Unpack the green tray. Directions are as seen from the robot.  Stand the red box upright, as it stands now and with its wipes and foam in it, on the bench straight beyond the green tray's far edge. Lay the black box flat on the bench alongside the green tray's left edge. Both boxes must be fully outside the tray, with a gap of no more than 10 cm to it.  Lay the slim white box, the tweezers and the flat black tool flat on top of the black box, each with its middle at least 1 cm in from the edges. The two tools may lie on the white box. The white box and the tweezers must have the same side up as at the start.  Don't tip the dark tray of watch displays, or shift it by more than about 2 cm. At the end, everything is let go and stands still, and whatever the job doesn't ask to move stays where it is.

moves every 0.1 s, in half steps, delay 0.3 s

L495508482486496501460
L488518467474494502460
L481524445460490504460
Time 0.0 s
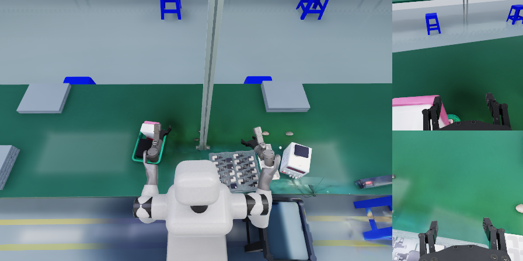C560 R588805407479560577596498528072e586794283 L450805433515526595599498485072e440801291

L474538429446486505474
L476538429442486505486
L472544432442484505495e379466549
L486518469470490502500
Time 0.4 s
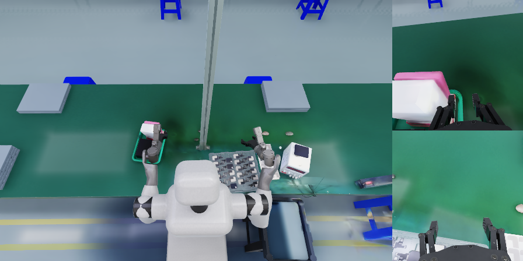C560 R588805407479560577596498528072e586794283 L447812424509550586600498491025e439800291

L477536457464492508500e352452539
L475550445455492511500e372448545
L475540453463494510500e408458537
L476528467475496509500e441470525
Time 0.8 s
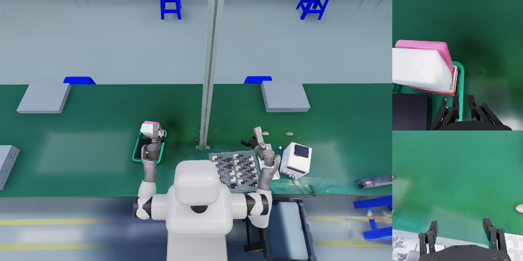C560 R588805407479560577596498528072e586794283 L445817416503570571600496499016e431798298

L481512485488498507500e471484514
L492502498
hold
hold
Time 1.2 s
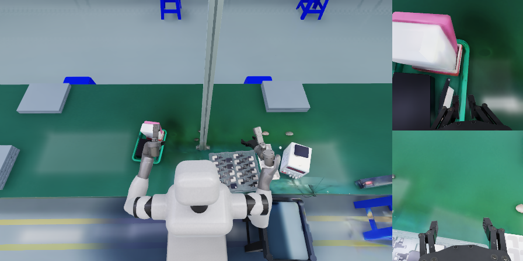C560 R588805407479560577596498528072e586794283 L442822410499581559600500502016e419793302

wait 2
L507510516502504500500
L512522529502510500500
L517540545504516500500e444456533
L520550561506520502500e443448545
L510556564506522504500
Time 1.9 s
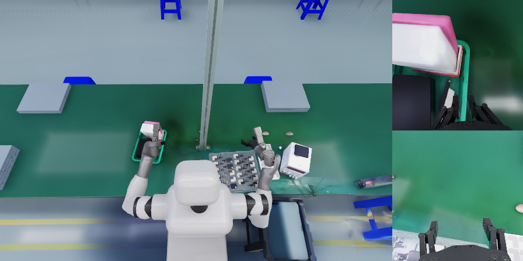C560 R588805407479560577596498528072e586794283 L444824413501580560600499499016e416790304

L512554563506520502500
L485540545502512502500
L468524528
L461510518
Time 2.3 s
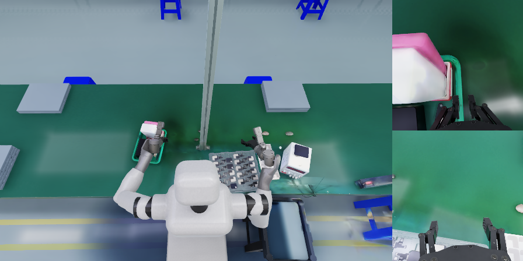C560 R588805407479560577596498528072e586794283 L448834426511577563599499484016e408783312

L473506512
L486502505
L494500502
hold
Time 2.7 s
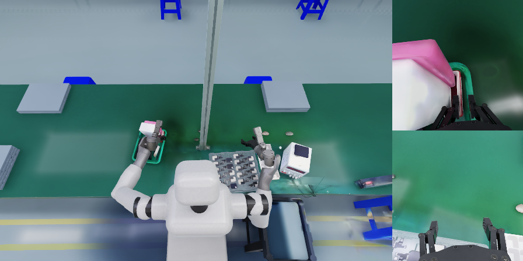C560 R588805407479560577596498528072e586794283 L443838430512577563598500482016e406780315

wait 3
L502502494500504500500
L503504488500508500500
L501512490500506500500
L502522494
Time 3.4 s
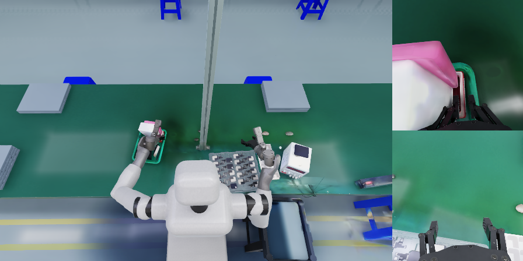C560 R588805407479560577596498528072e586794283 L442838430512577563598500482016e406779315

L502526496
L502526496
L502520496
L502514496
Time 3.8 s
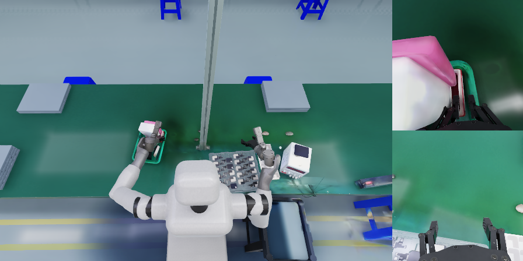C560 R588805407479560577596498528072e586794283 L442840429514576563598500479016e405779315

L502508498500500500485
L502504498500500500485
L502504496500500500494
L504504496
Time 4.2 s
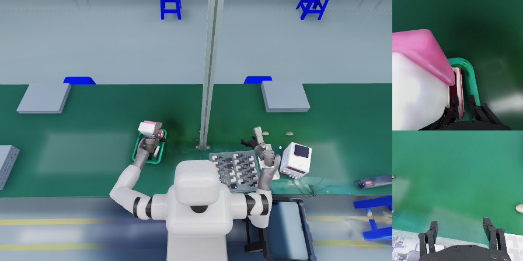C560 R588805407479560577596498528072e586794283 L442843429514576563598500479007e405779315

L504504496
L502504498
L502482498
L502460498
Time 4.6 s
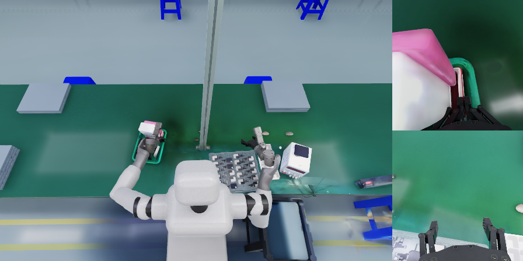C560 R588805407479560577596498528072e586794283 L442843429513576563598500479002e405779314

L498444504
L494438508
L496458508
L496478508
L496492504
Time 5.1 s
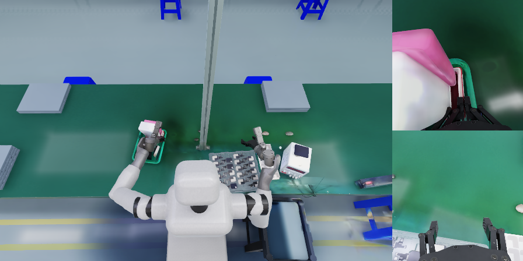C560 R588805407479560577596498528072e586794283 L443837428514577562598500478002e404778314

L496492504
L496492504
L496494504
L498496502
hold
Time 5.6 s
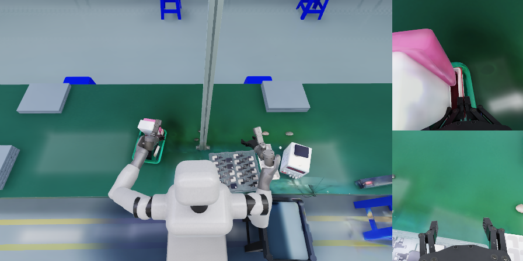C560 R588805407479560577596498528072e586794283 L442833428514577563598500479002e404778314

hold
hold
hold
L499500518
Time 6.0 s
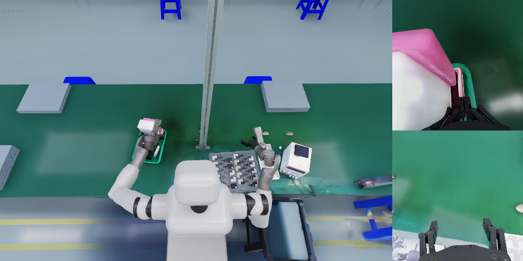C560 R588805407479560577596498528072e586794283 L442833429514577563598500479002e404778316

L500500534
L503498558500496500499
L502498574500494500499
L505496580500494498499
L503494582500494498499
L503496580500494500499
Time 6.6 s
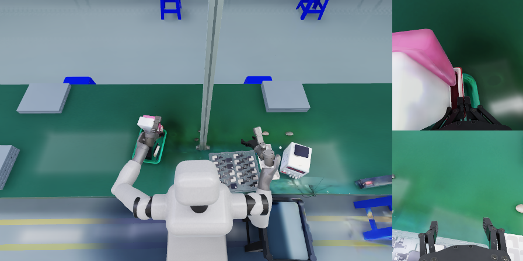C560 R588805407479560577596498528072e586794283 L441833439512577563598501481002e409776323

L503498580
L502510570500496500499
L500518562
L502534534498496500499
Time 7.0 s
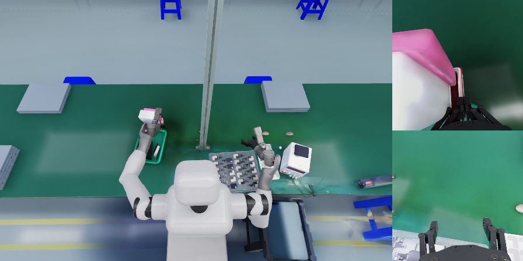C560 R588805407479560577596498528072e586794283 L442833455510577563599500485002e418772336

L501542514
L502542502
L502532500
L502522500
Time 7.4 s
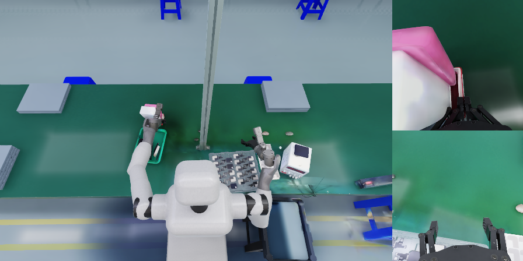C560 R588805407479560577596498528072e586794283 L441838463508577564599500488002e427767345

L504518500
L504510500500502500514
L504506498500502500512
L502504498500500500509
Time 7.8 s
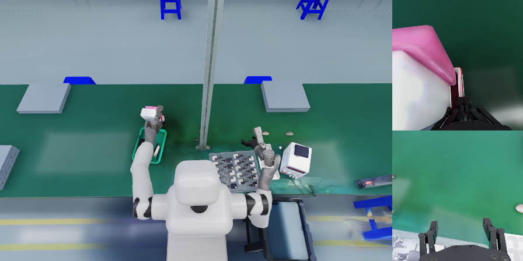C560 R588805407479560577596498528072e586794283 L441843464508577564599500488002e430767346

L502504498
L500504496
L502506496
L500504498
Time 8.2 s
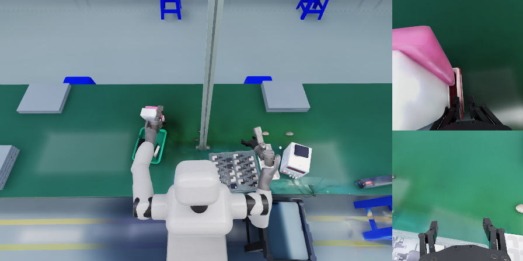C560 R588805407479560577596498528072e586794283 L441843464508576564599500487013e431767346

hold
hold
hold
hold
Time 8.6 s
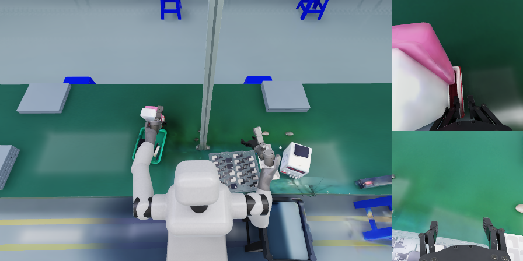C560 R588805407479560577596498528072e586794283 L441844463508577564599500488013e431767346

R473504492500494500500 L502488498
R449508481502490498500 L500478494
R410518465504482496500 L499462480500496496500
R383524457504476496500 L502452466500490492500
R371526451502472498500 L502454438499476480487
R373526451502472498500 L505464414496464468487
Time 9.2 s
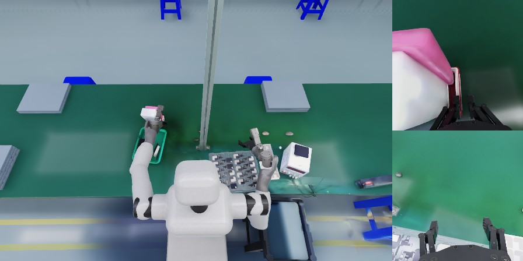C560 R578806404475559577594495535072e584795279 L442840462508577563599499489013e427770342

R373526451502474496500 L482482403496460464495
R373524449502474496500 L462490406498460464500
R371522451504472496500 L444500403496458466500
R371524453504472498500 L442500403496458466500
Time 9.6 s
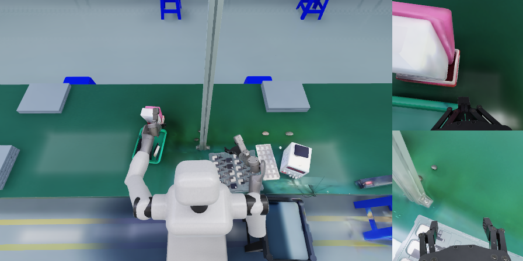C560 R556810396463558573586493550072e580794271 L442832449508577563598483509000e421779330

R369526458504474498500 L442502403496458464500
R372526463502474498500 L442500405496458464500
R370526467502472498500 L440502405494458466500
R372524477506472496500 L442500405494458466500
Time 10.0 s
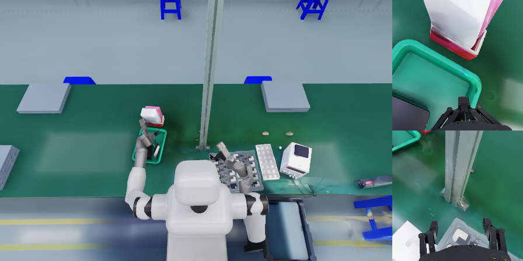C560 R530815387452557566575488565072e578794267 L433831430509576564584460537000e421791311

R373524483506472496500 L442502403496458466500e542524421
R373526489504472496500 L442502403496458466500e544518423
R374526495504474498500 L448512403494456466500
R374524499506474498500 L450520403494456466500
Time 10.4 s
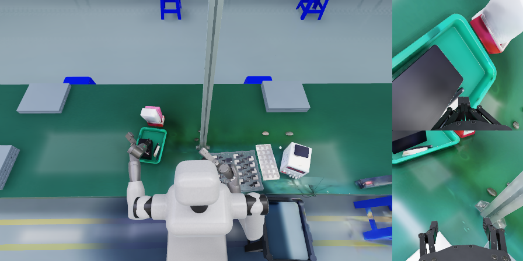C560 R504821381442558557561484578072e575795271 L422830411509577564556443560000e425797293

R376526503506472496500e471510582 L465524420494466472500
R378526505504472496500e469504592 L474522437495474482500e509494443
R378526507506474496500 L488510469500488492500e490492461
R376524507506474496500 L493506486
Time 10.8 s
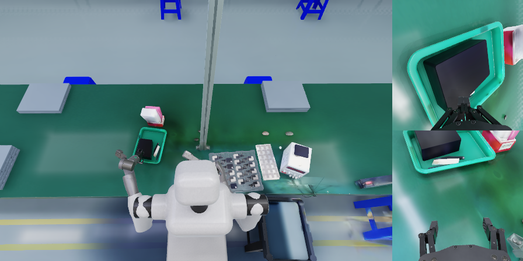C560 R479827379433558547545481587072e568798282 L412833393509576564521436574000e433799279

R376526505506472496500e445484591
R378526505506472496500e445476595
R406522507506480494500 Le479492491
R428514506504486496500 Le475492489
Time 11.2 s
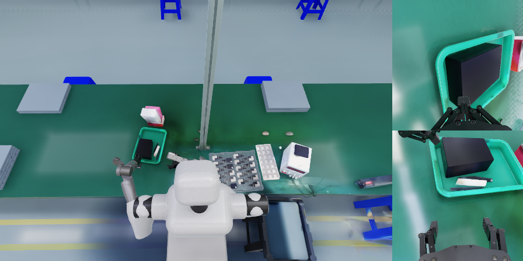C560 R454833380427558535527478594072e559798299 L410835387509576564511436576000e434798273

R464508504502492498500
R490502503e501492522
Re511496513
hold
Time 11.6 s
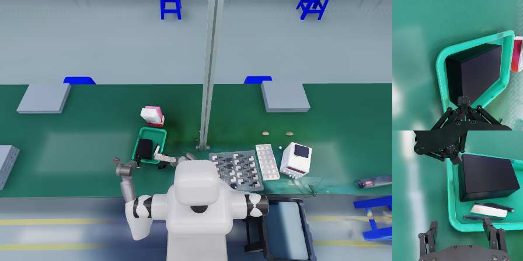C560 R436837380424560527514474596072e550794312 L410835387508577564511436576000e432797272

hold
hold
hold
hold
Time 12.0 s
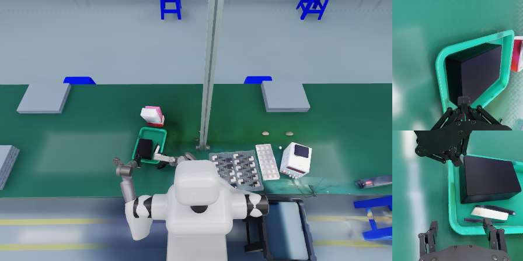C560 R436837380424560526513474596072e550793314 L410835387509576564511436576000e431797271

hold
Re517494523
Re533484548
R502502504e538476560
Re536470562
R506506504e536464568
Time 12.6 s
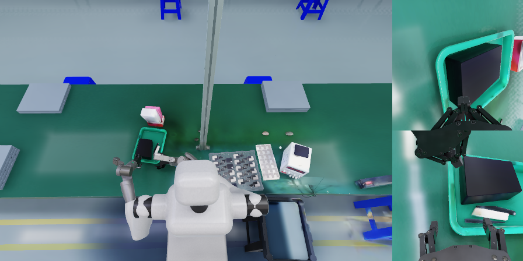C560 R436837380424559526514475596072e552792318 L410835387509576564511436576000e431797271

R512512507e536456572
R514512507e532448576
R514512507e528442576
R514512507e523432581
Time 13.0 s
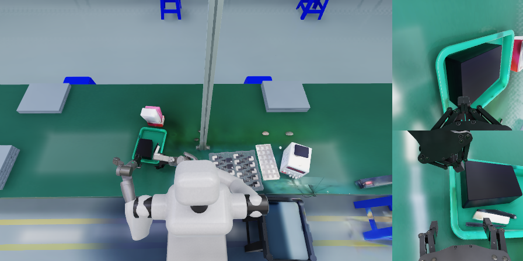C560 R434835380423558526513475596072e557787327 L410835387509576564511436576000e431797271

R512512507
R515512509
R514512507e512466537
R514512505e512466537
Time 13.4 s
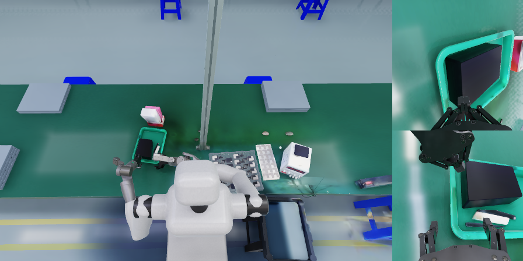C560 R434835380423559526511473596072e560782335 L410835387509576564511436576000e431797271

R517512509
R519514509498506498500
R512510505
R506506502
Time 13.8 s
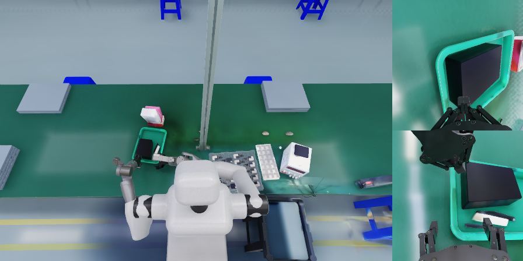C560 R434836380423559526512473596072e560779338 L410835387509576564511436576000e431797271

hold
hold
hold
hold
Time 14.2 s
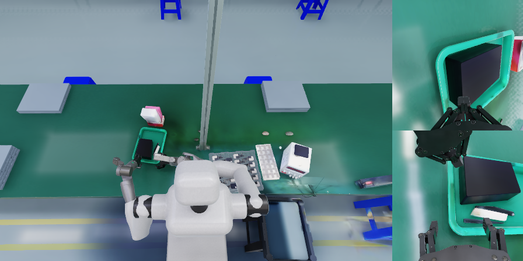C560 R436837380424559527513474596072e561778339 L410835387509576564511436576000e431797271

hold
hold
R492510500500500500463 L494520502500498498500
R482520499500498500463 L490540507
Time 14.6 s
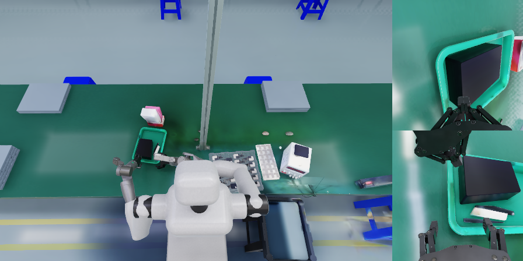C560 R436837381424559527513474596072e561777340 L410835387509576564511436576000e431797271

R476526497498498500475 L494546504
R476528495498498498493 L500538506
R476528495 L503522516
R476528493 L505510522502500500500
